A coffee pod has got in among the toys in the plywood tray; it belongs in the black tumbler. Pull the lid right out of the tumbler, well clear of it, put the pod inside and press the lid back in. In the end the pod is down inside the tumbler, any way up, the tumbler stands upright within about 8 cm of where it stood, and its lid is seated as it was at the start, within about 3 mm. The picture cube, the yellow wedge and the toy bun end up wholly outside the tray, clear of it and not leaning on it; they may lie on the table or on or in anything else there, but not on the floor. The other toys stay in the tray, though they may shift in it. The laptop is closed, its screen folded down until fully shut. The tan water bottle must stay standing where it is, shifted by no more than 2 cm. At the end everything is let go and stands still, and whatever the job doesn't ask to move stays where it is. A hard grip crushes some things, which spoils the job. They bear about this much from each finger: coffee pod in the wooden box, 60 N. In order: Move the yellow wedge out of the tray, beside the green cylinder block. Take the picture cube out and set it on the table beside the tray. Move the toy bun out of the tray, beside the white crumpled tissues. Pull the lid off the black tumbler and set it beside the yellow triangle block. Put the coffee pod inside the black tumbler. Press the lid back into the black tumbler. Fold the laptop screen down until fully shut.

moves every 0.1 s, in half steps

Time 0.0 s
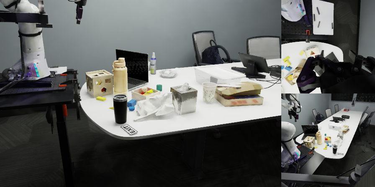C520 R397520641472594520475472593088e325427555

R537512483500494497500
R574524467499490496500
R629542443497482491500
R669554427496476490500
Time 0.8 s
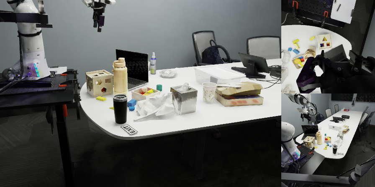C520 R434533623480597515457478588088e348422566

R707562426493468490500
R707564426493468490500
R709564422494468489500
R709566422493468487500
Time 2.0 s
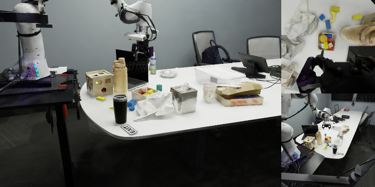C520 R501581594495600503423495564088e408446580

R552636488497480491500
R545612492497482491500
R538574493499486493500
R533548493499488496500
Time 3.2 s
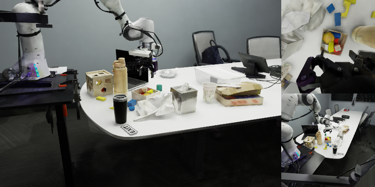C520 R507600592499600501417499556088e419459581

R504502499
hold
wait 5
R500500497e500498500
R503502489496500499500e500500497
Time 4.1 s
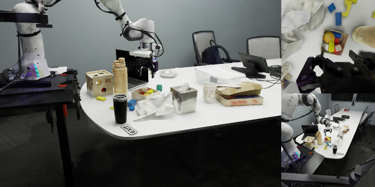C520 R508600592499600501417499556088e419459581

R507504476492500494500e503500492
R512508463487500490500e504502484
R515512455486502486500e506504477
R515516452486502483500e507504470
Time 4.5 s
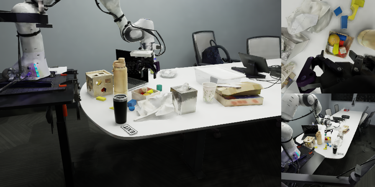C520 R512601587505600494415508553088e420460578

R512518455487502481500e506504466
R509516461489500480500e506502463
R505516470493498479500e505502462
R500514480496494479500e502500459
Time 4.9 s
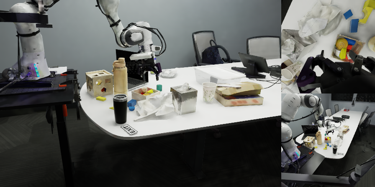C520 R515603580516598487415521549088e422461573

R493514493502492479500e502500459
R486514503506492480500e500500458
R477514514509492483500e499500459
R469514519511492486500e499500462
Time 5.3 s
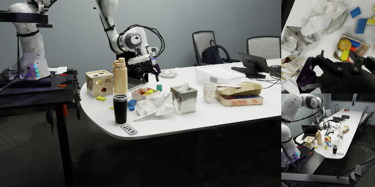C520 R516606579528596489415530543088e422463567

R463512525514490489500e498500463
R462510526514492492500e498498469
R460508525514494495500e496498473
R463506522513496496500e496496479
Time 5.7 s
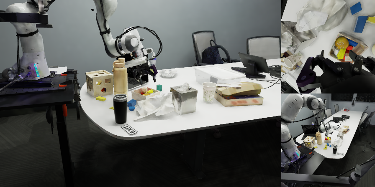C520 R512608582533594497414532539088e422463562

R470502518510498499500e496496487
R476500512507500499500e496494493
R482498510
R484498507
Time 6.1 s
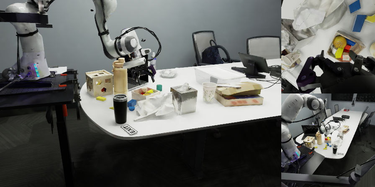C520 R510608584534594499413532538088e422464561

R486498505
R487498504
R489498503
R490498501
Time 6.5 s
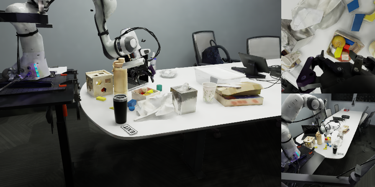C520 R509608584534594500413531539088e422464561

R493496499
R496494499
R499494499
R500494497
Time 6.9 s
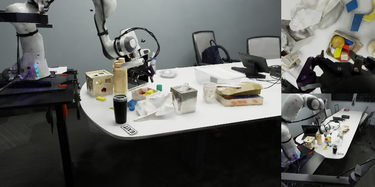C520 R509608584534594501414531540088e422463560

R500494497
R499496499
hold
hold
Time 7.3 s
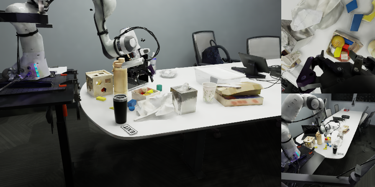C520 R508608584534594501414531540088e422463561

hold
hold
hold
R499522501499500501460
R496542504499500501460
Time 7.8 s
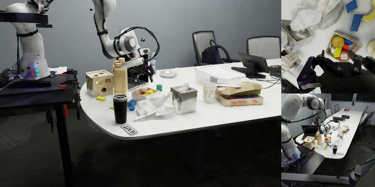C520 R508608584534594500414531540080e422463561

R494562508499500501461
R496576513500500500470
R505572517501500499480
R515564516500498497490
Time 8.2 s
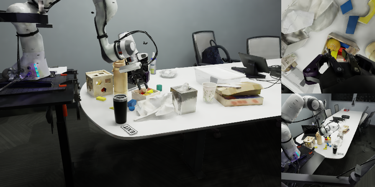C520 R504616585532595499413530540045e424466564

R521546513
R524532510
R524520507
R523516506
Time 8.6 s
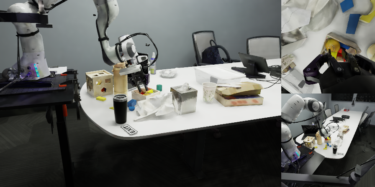C520 R504618585533595499413530540044e426469566

R520514506
R518516507
R515516507
R510514507
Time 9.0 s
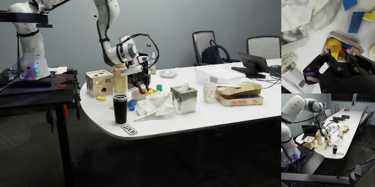C520 R506620586533594500413531539044e427471567

R507508504
hold
hold
R499496499
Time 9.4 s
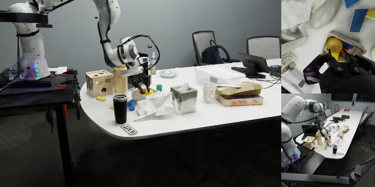C520 R507621586534594500413531539044e427473567

R497496497
R496496499
R496496499
R496496499
R496496499
R496496499
R496496499
R501502504
R508510511
R513514516
R517518520
R517520514
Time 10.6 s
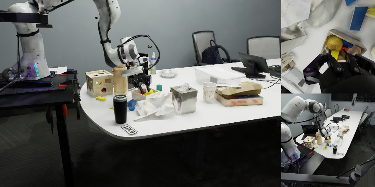C520 R508621588534594501413531539044e427473567

R515520510
R513518504
R513516502
R513514502
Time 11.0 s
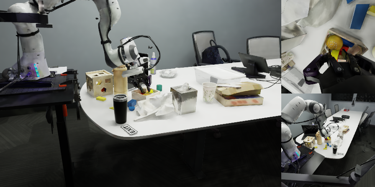C520 R508622588534594501413531539044e428474567

R513514502
R508514503
R506510500
R503506497
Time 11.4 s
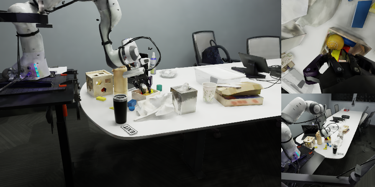C520 R509623589534594500414531539044e428475568

R501502496
hold
hold
hold
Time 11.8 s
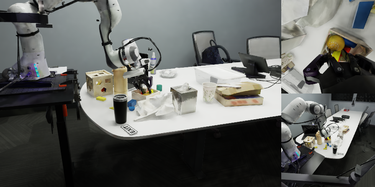C520 R510624589534594500413531539044e429476567

R497498503
R497498503
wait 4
R499498501500500500460
R499498501500500500460
R499498501500500500460
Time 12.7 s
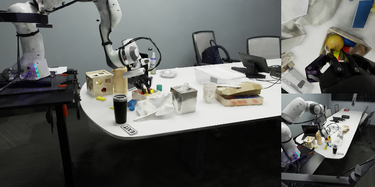C520 R510624589534594500413531539031e429476567

R499498499500500500468
R499498499500500500470
R499498499500500500470
R499498499500500500470
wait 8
R490494496
R482488496
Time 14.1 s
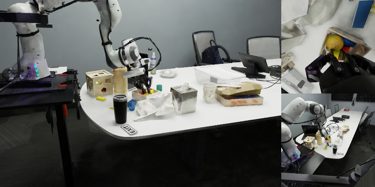C520 R509623589534594500413531539030e428475567

R484476496
R490464498
R494460503
R497464503
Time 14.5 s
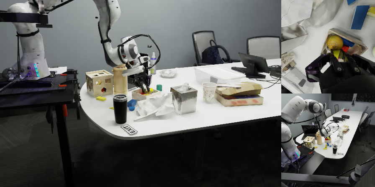C520 R509619588534594500414532539030e427472567

R496476501
R493488501
R493496501
R494500503
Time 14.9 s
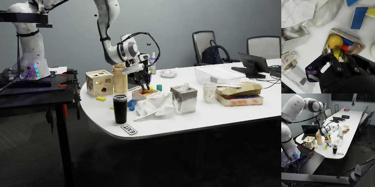C520 R508617588535594500414532539030e426470567

R497500503
hold
hold
hold
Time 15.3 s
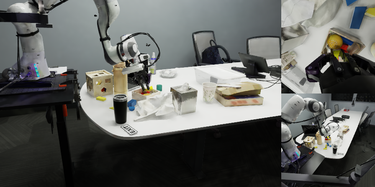C520 R508617588534594500413531539030e426470566

hold
hold
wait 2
R500496500
R500490500
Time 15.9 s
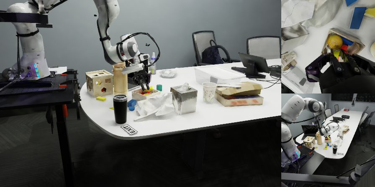C520 R508617588534594500413531539030e426469565

R501458499
R503426497
R513402504503502503490
R520390509504504504490
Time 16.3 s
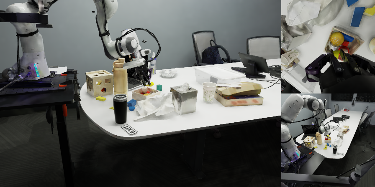C520 R510608589533594501414530540030e423465562

R552418544517510512490
R581454577525514517490
R611486607535518522490
R640510623542520523490
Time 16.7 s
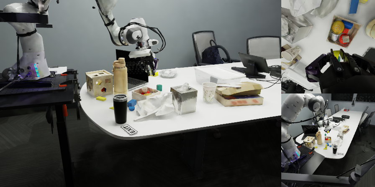C520 R518596600524597508414517549030e422464555

R646552615542520520490
R643588598538520519490
R612636561527516510490
R586666531516514504490
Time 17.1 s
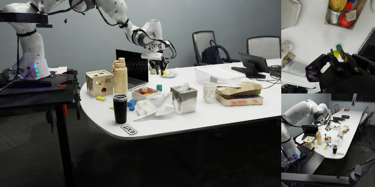C520 R532602614515596523417500555030e429483556

R559672512508510500490
R547660502503508497490
R541628493500506494490
R537600489497506491490
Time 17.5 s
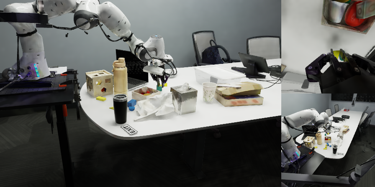C520 R533623616512596527418495556030e433501558

R530572488497506491490
R523554486494506491490
R523538486494504491490
R526530486494504491490
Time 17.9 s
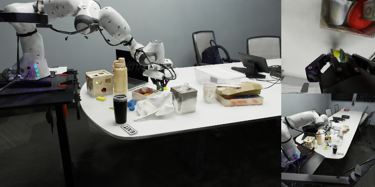C520 R533628616512596527418494557030e433505559

R527526488494504491490
R527524488494504491490
R524526488494504491516
R524526488494504491516
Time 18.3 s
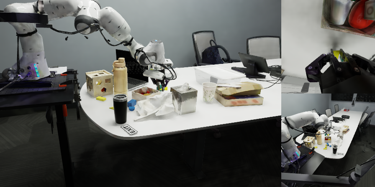C520 R534628616513596526418496557033e433506560

R521524490496504493516
R518516493497504494509
R514506495
R509500494
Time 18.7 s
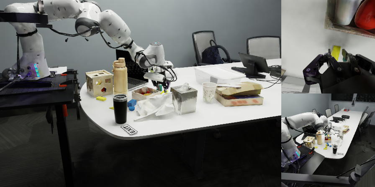C520 R536631615516596525418499558046e433509562

R504496496
R500494497
R497496500
R494498500
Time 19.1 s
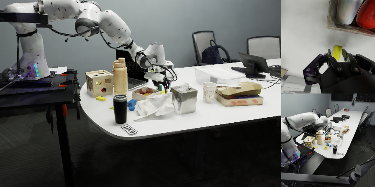C520 R537631614517595524419499559046e433509562

R494498500
R494498500
R494498500
R494498500
R494498500
R494498500
R494460500
R494422500499496501500
R472384488493490504500
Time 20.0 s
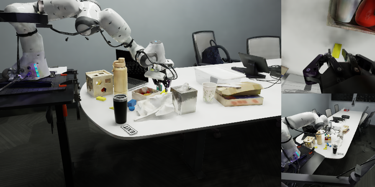C520 R538627615518595524419500558046e433505561

R447358474490484507500
R396382448477472514500
R354416428470462518500
R335452420467458521500
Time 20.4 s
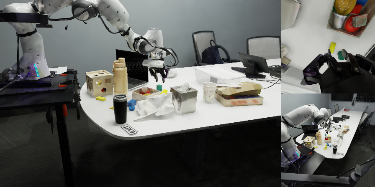C520 R529612610512598517412502548046e431488556

R333472423469456519500
R356480433474460517500
R380482443477464514500
R418486459482472510500
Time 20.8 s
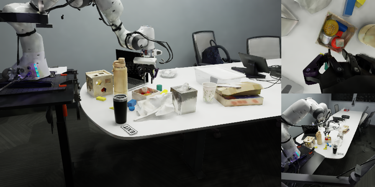C520 R510611601502600506405500533046e427476552

R449490474484478507500
R472490486490484504500
R487492493494488503500
R494490494496490501500
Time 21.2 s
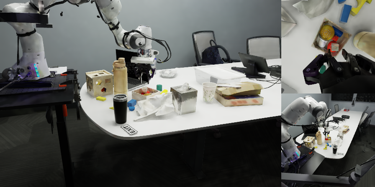C520 R506611599500600502404499528046e425473552

R497490494496492501500
R497490497496492501500
R497490497497492500500
R499490499499494501500
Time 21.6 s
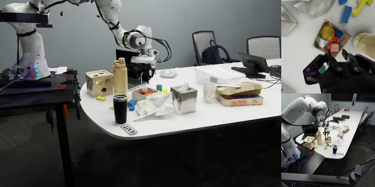C520 R505610599500600501403500526046e425472552

R499492499
R499496499
hold
R497502503
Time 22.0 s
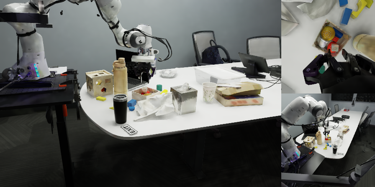C520 R505609598500600500403500524046e425471552

R499502504
R499502504
hold
hold
hold
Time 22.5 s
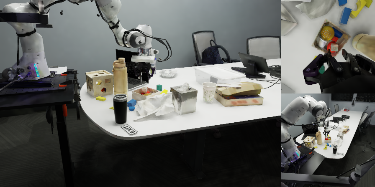C520 R505609598499600501403499524046e425471552

hold
R507524501500502500494
R514546500500506500494
R513558502500506500495
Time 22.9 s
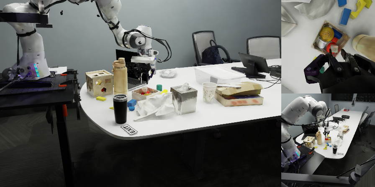C520 R504611597498600500403498525039e425472553

R517566506
R514558509503504497500
R513548510503504494500
R515532510503504494500
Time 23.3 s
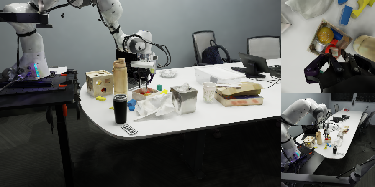C520 R503618597497600500403497525039e427476554

R518522507501504493500
R518516507501504493500
R518516507501504493500
R518516507503504494500
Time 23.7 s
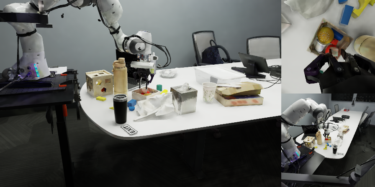C520 R503618597497600500403497525039e427476554

R517516506501504496500
R514516506
R511514506
R508510506
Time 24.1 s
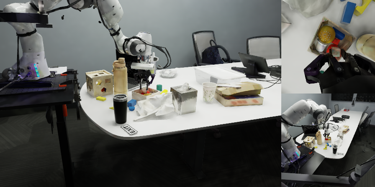C520 R505620598499600501404498527039e428478554

R506502503
R506494500
R501492499
R499492499
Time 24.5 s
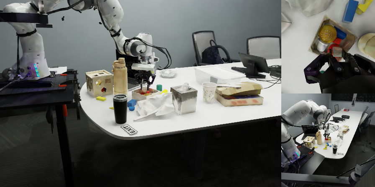C520 R506621598499600501404499527039e428480554

R496494499
R494494500
R496494499
R496494499
R494496497
R494496497
R496496496
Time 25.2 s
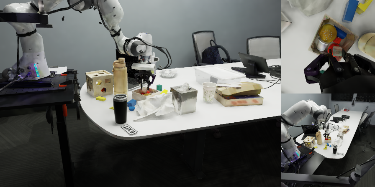C520 R506621599499600501404499527039e428480554

R494496497500500500460
R494498497500500500460
R493498496500500500464
R494500497500500500471
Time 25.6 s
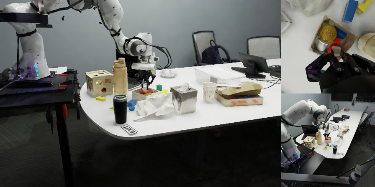C520 R506620598499600501404499527029e428479554

R494500497500500500471
R497500497500500500471
R500500500
hold
